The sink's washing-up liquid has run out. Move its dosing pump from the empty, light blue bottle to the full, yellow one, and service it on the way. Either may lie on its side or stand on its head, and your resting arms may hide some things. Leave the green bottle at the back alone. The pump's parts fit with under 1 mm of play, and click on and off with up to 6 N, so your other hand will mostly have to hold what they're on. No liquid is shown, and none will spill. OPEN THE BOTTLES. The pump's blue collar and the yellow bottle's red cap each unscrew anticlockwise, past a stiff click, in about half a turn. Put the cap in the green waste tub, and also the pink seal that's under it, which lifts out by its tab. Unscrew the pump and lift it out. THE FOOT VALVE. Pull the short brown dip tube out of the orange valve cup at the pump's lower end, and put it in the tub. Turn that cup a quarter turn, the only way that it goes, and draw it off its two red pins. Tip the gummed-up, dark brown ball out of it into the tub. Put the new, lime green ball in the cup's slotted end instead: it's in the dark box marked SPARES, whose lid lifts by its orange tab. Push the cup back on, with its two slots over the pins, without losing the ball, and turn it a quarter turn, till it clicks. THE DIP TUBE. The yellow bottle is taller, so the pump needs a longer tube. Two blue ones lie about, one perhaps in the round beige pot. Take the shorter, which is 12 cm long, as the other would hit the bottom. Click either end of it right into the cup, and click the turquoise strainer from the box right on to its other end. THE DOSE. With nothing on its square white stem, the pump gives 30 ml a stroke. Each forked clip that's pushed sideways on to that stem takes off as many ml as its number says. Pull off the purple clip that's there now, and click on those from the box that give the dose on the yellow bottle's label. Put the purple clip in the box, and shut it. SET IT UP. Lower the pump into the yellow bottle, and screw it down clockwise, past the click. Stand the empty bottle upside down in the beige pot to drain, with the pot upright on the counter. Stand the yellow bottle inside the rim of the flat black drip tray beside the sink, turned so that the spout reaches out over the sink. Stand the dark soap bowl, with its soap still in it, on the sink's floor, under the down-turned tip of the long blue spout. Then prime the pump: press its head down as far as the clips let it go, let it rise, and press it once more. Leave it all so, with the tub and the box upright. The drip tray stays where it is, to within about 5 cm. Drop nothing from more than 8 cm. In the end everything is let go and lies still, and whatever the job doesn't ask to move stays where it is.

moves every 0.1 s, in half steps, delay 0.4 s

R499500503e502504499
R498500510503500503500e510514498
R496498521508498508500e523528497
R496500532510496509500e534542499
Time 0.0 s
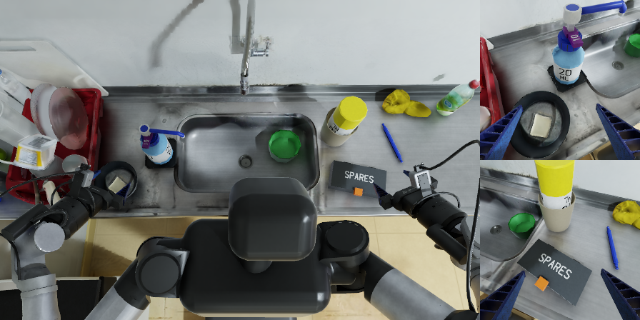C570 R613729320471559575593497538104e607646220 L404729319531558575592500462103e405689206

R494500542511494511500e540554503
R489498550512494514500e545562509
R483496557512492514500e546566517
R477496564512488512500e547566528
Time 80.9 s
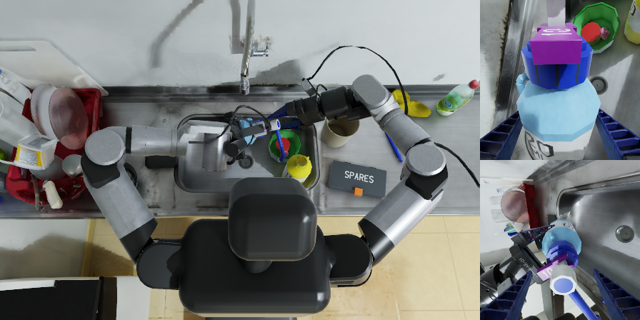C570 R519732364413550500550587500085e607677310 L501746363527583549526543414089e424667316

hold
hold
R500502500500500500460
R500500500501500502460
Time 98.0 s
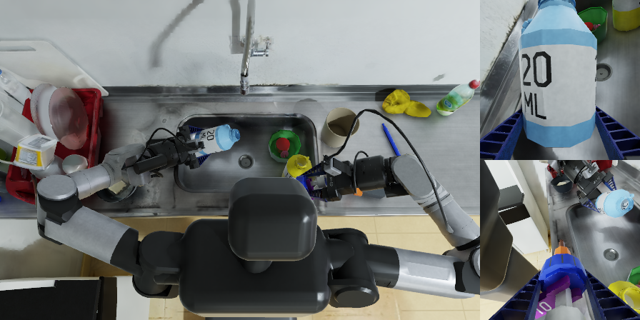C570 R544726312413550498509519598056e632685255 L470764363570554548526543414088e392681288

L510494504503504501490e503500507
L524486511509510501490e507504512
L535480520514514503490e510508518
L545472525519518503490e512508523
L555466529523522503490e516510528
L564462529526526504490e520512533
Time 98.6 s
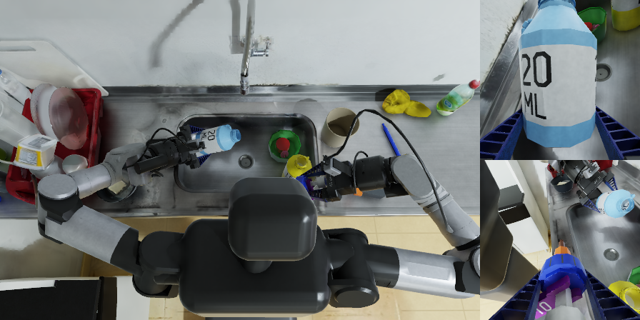C570 R544726312413550498509519598056e632685255 L473763364571553546521547414088e393682290

L573458530528528504490e524512536
L580452530532528504490e529512538
L583450528535528505490e531512539
L588446528537530506490e537512541
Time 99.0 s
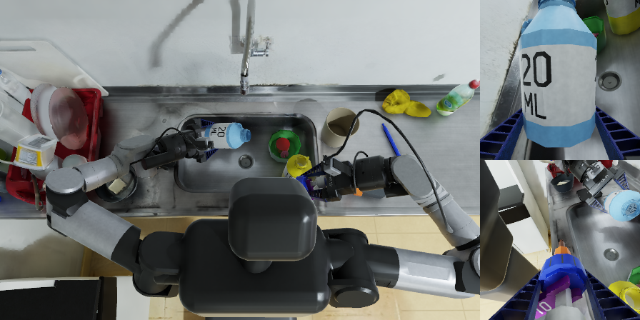C570 R544726312413550498509519598056e632685255 L483758368576549543507559420088e396683295

L593444526537530506490e541512541
L594442523537530506490e544510542
L595440519540530507490e547510541
L593440520542526506490e549508538
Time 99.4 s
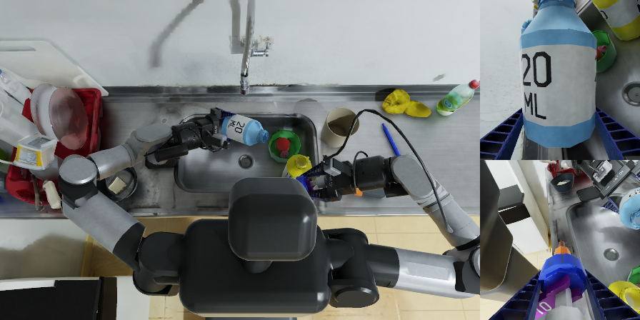C570 R544726312413550498509519598056e632685255 L501749373583543536488577437088e403686303

L594438517539524505490e552508537
L590440514539524505490e553506534
L588438513539522505490e554504531
L585440512537518506490e555504529
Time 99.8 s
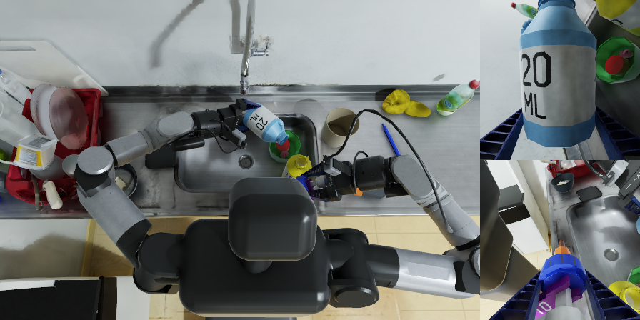C570 R544726312413550498509519598056e632685255 L520738377588538529472590466088e413689312

L583440511536514504490e556502524
L577442509534512503490e554500521
L570444507532512504490e551500518
L566446507529510503490e550500516
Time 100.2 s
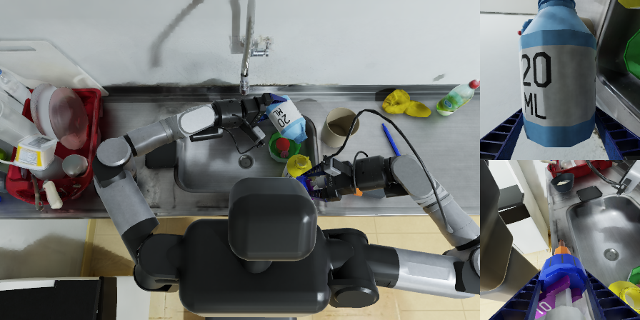C570 R544726312413550498509519598056e632685255 L539727379590536525464593497088e424690319

L560450508527506502490e546498511
L552456504524506501490e541498509
L545460503522504501490e535498507
L536466504518502501490e531498507
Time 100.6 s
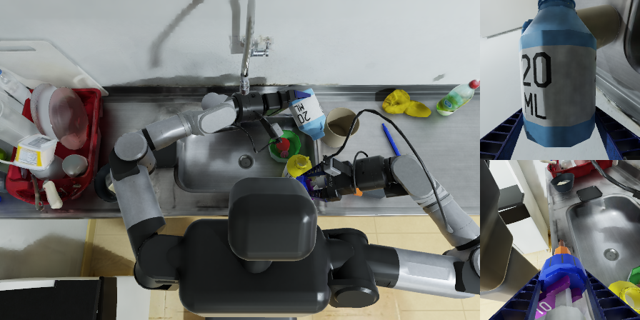C570 R544726312413550498509519598056e632685255 L554717380591533525461589522088e435691323

L531470502513502499490e526498504
L520476502509502501490e519498503
L513484501e512498502
L505488502e504498500
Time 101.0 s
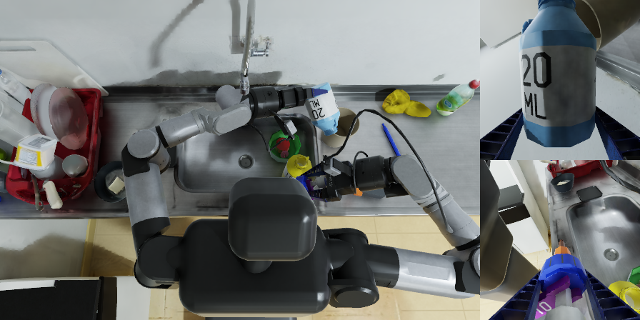C570 R544726312413550498509519598056e632685255 L564710381591530527461584537088e442691324

L501494502
L501494502
L500494500
L502494499
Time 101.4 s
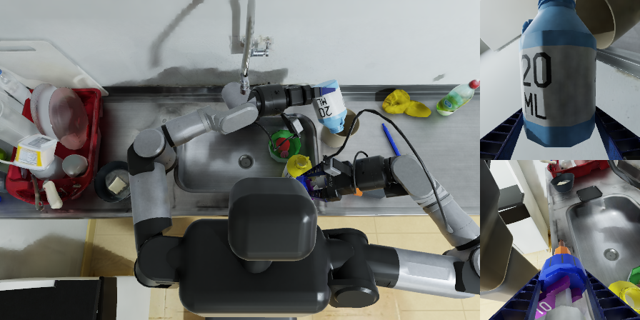C570 R544726312413550498509519598056e632685255 L566708381591530527461582541088e445691325

L500496500
hold
L513498499512502504490e509496501
L542500496541510515490e536486504
L578500485571520531490e569474504
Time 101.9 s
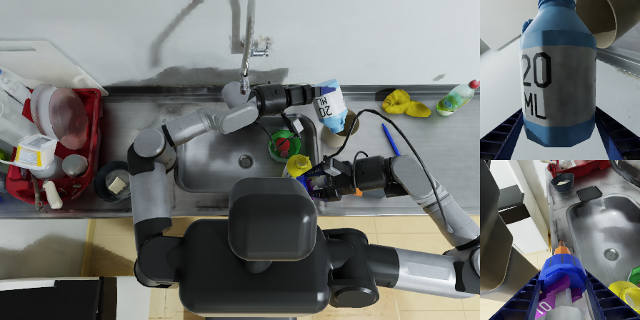C570 R544726312413550498509519598056e632685255 L566708381591530527461582541088e446690325

L597498479592526539490e589466500
L599492473599528539490e590462493
L582494474586524534490e578468489
L553496482555516523490e550478490
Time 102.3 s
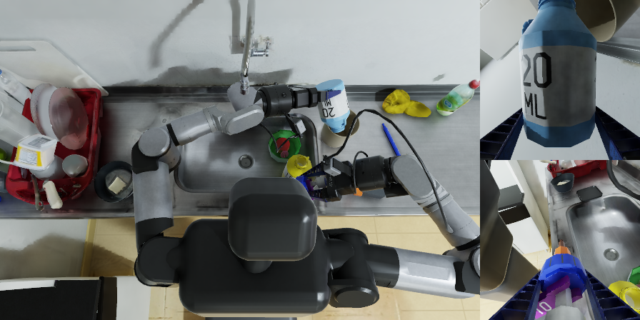C570 R544726312413550498509519598056e632685255 L575708380590532530456561566088e453688325

L520498496521506509490e522492495
hold
hold
hold
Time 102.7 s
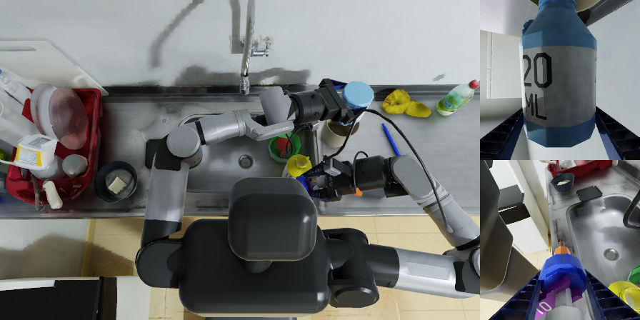C570 R544726312413550498509519598056e632685255 L592707374588534534463502593088e467683324

hold
L500512500
L499524498
L498534496
L500534496
L500534496
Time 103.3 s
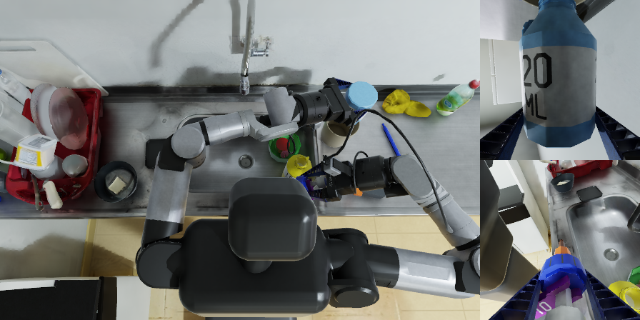C570 R544726312413550498509519598056e632685255 L592706375588533535463500593088e469682323

L498534496
L498532496
L500520496
L500520496
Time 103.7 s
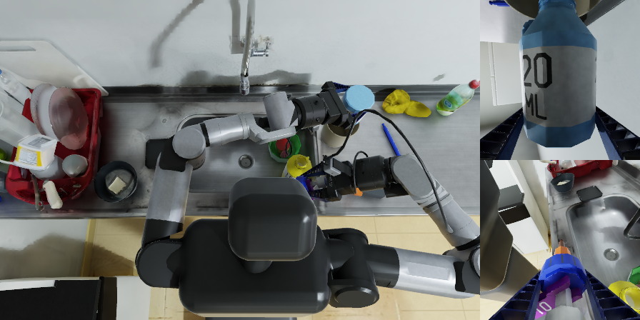C570 R544726312413550498509519598056e632685255 L592713375588533535463500593088e468685324

L500524496
L500532496
L500530496
L499530498
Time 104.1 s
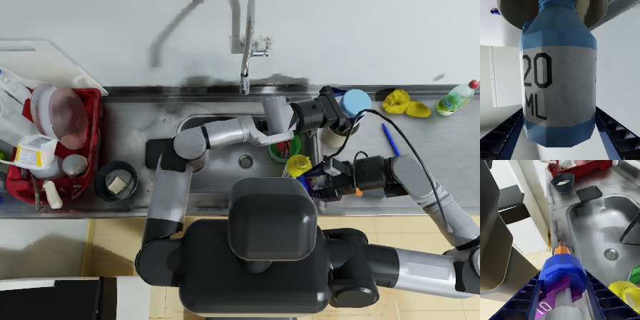C570 R544726312413550498509519598056e632685255 L592717375588533535463500593088e468689324

L497530499
L499528498
L499520498
L499516498
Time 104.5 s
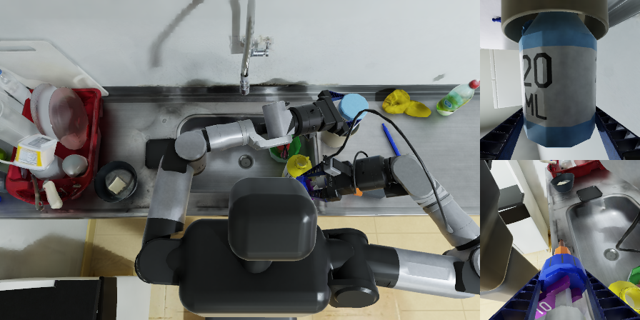C570 R544726312413550498509519598056e632685255 L591724374588534535463500593088e468693323

L500516500
L501520497
L499520498
L499518498
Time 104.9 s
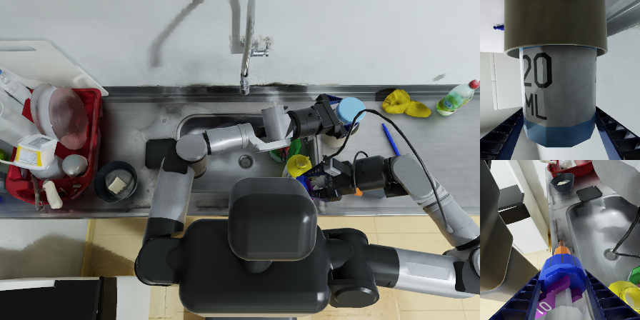C570 R544726312413550498509519598056e632685255 L591728374588534535463500593088e468697323

L500514500
L499514498
L499512498
L501512497
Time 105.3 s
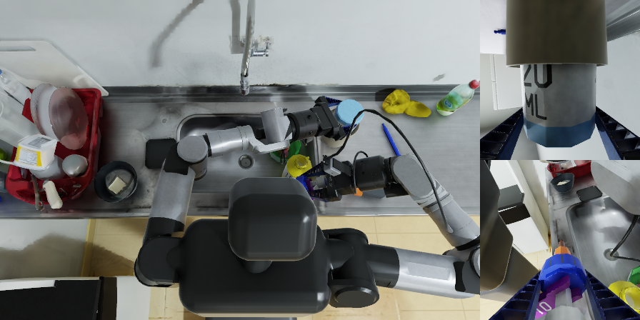C570 R544726312413550498509519598056e632685255 L591732374588534535463500593088e468699322

L501510497
L499510498
L500508500
L502506499
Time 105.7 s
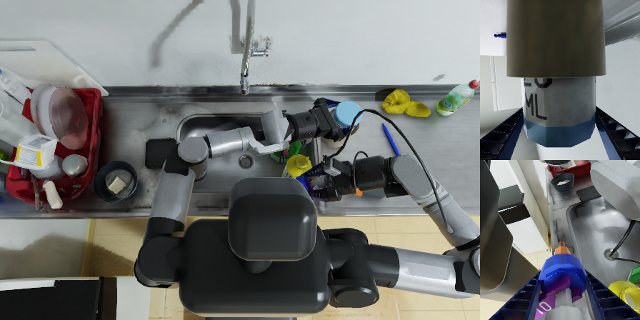C570 R544726312413550498509519598056e632685255 L591734374588534535463500593088e468700322

L501508497
L501508497
L499508498
L499508498
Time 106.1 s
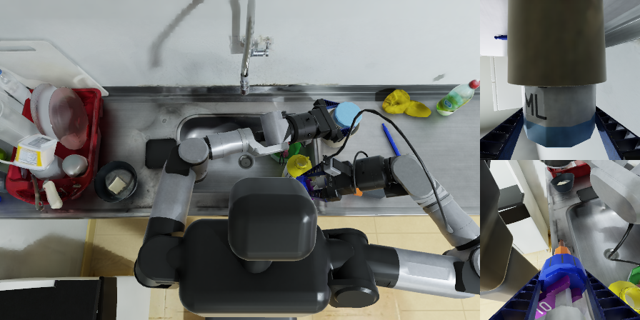C570 R544726312413550498509519598056e632685255 L591735374588534535463500593088e469702322

L499510498
L501508497
L501508497
L502508499
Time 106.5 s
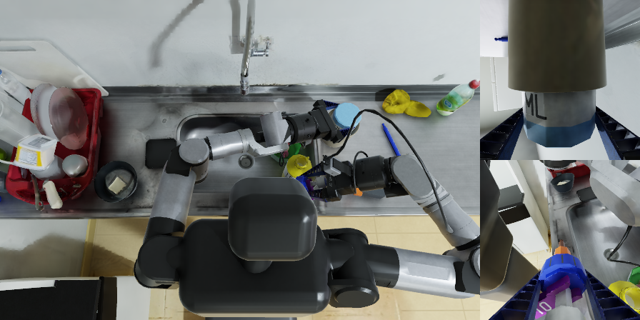C570 R544726312413550498509519598056e632685255 L591736374588534535463500593088e469702322

L500506500
hold
hold
hold
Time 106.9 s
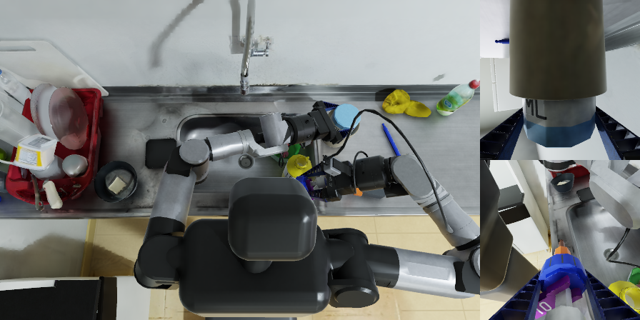C570 R544726312413550498509519598056e632685255 L591738374588534535463501593088e469703322

L501500497501500502515
L501500497501500502515
L501500497500500500513
L499504498
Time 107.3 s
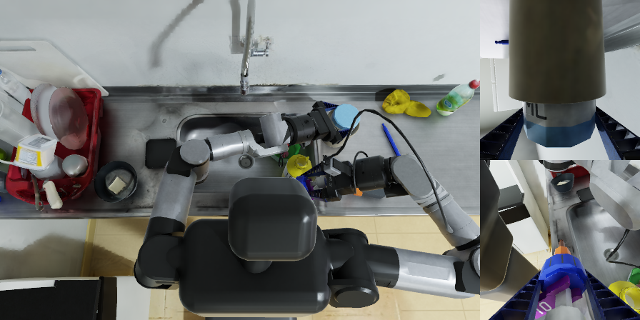C570 R544726312413550498509519598056e632685255 L591738374588534535463501593088e469703321

hold
hold
hold
hold
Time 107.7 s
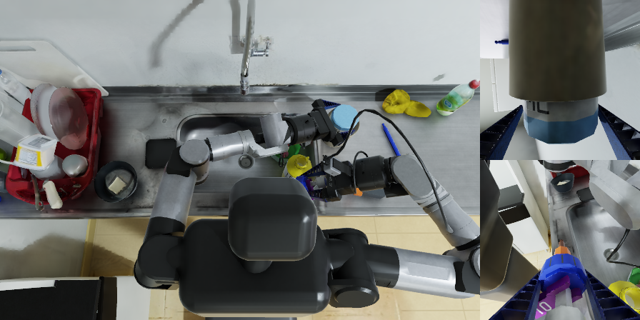C570 R544726312413550498509519598056e632685255 L591738373587534535463500593102e469703321

hold
hold
hold
L490496496
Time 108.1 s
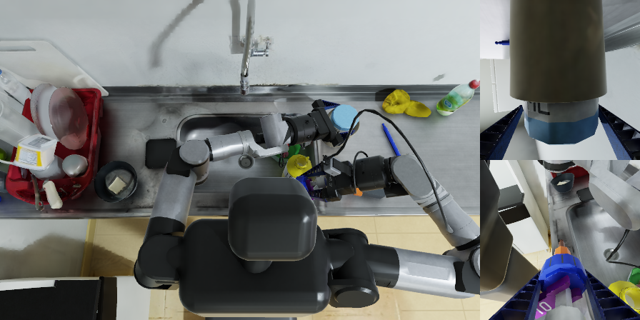C570 R544726312413550498509519598056e632685255 L591738373587534535463500593102e468704321

L480492493
L476490495
L480490493
L482492492
L484494494
L487496495
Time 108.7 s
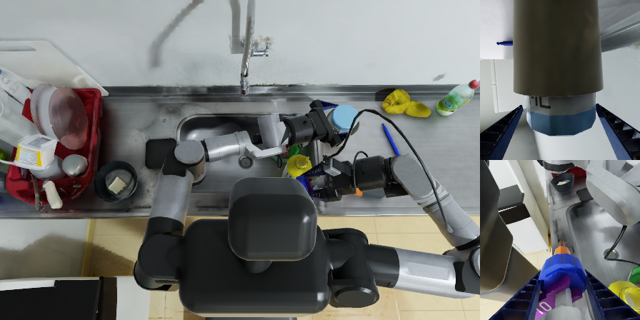C570 R544726312413550498509519598056e632685255 L588737372587534535463499593102e465706322

L488494496
L488494496
L488494496
L488496498
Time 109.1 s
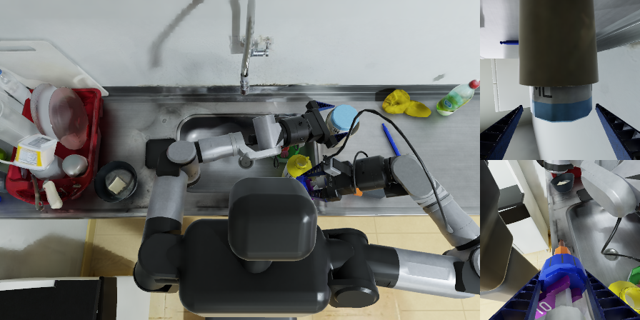C570 R544726312413550498509519598056e632685255 L585736371587534535463499593102e460707322

L490496498
L490498498
L491498499
L492498501
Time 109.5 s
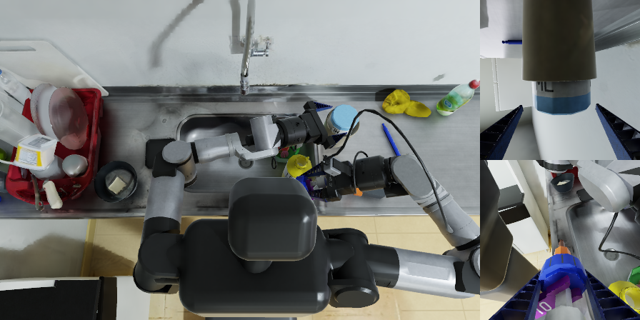C570 R544726312413550498509519598056e632685255 L582735370587534535463500593102e458708322

L493496499
L493498499
L493498499
L491498499
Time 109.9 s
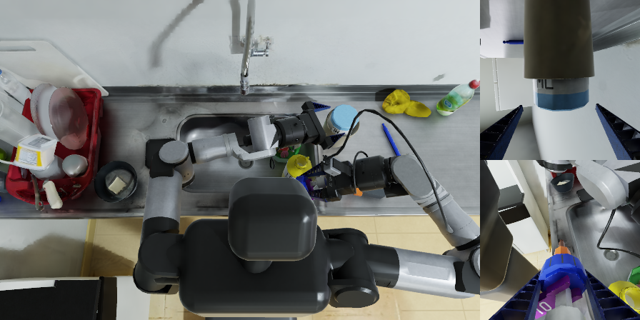C570 R544726312413550498509519598056e632685255 L581734369587534535463500593102e456708322

L492498501
L494498500
L493498499
L493498499
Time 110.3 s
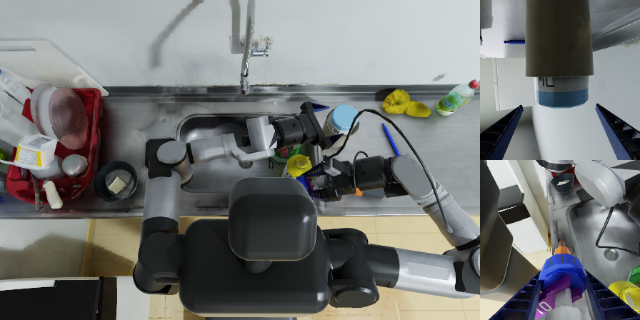C570 R544726312413550498509519598056e632685255 L580734369587534535463500593102e454709322

L492498501
L494498500
L496498502
hold
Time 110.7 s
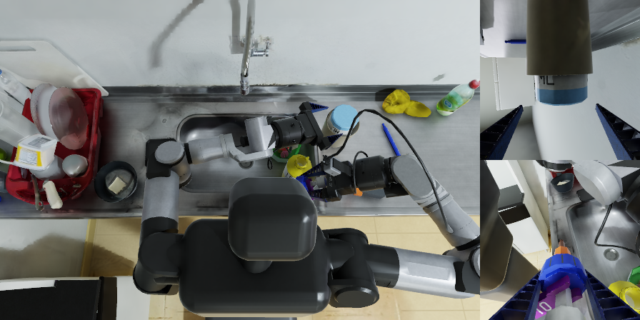C570 R544726312413550498509519598056e632685255 L579733368587534535463500593102e453709322

hold
hold
L496500502e496500500
L493500499495500498500e492498501
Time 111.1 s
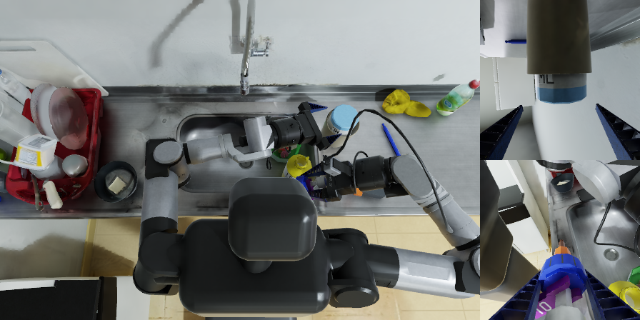C570 R544726312413550498509519598056e632685255 L578733368587534535463500593102e452709322

L489500494490500496500e485498500
L484502492487500495500e478498500
L478502490484500494500e474496500
L471502488481500491500e467494499
L465502484476500490500e460494497
L461502484472500490500e457492496
L456498484470498486500e452490494
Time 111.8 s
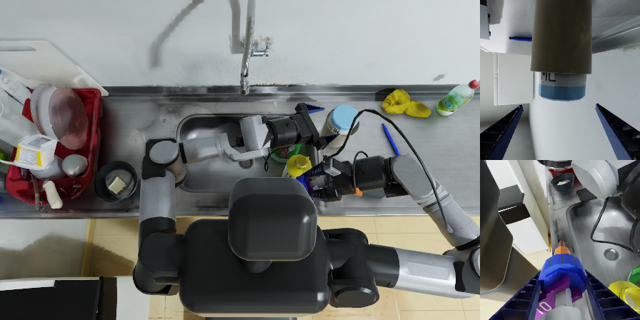C570 R544726312413550498509519598056e632685255 L574733367589534532463510592102e448708322

L451496486468496485500e449488491
L447496483463494485500e446488490
L444494486463492485500e444486486
L441494488461490484500e443484483
